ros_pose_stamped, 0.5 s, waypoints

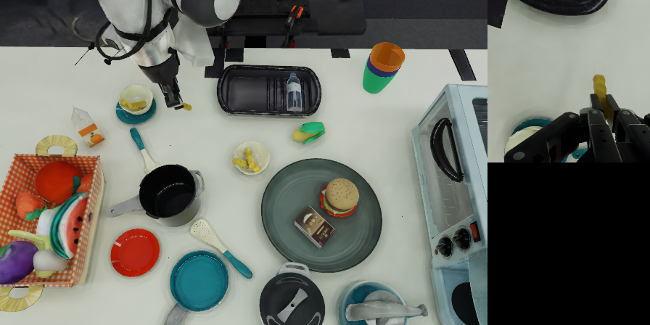R 488 -196 97, -3 10 -99, 96 28 0, 11. Camera 972 -54 749, -45 0 -89, 1 100 0
pose: {position: {x: 0.4884, y: -0.1959, z: 0.0973}, orientation: {x: -0.601, y: -0.797, z: -0.031, w: 0.043}}
gripper: {position: 0.0109}

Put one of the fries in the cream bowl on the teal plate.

pose: {position: {x: 0.4361, y: -0.2964, z: 0.0959}, orientation: {x: -0.687, y: -0.713, z: -0.097, w: 0.103}}
gripper: {position: 0.0000}
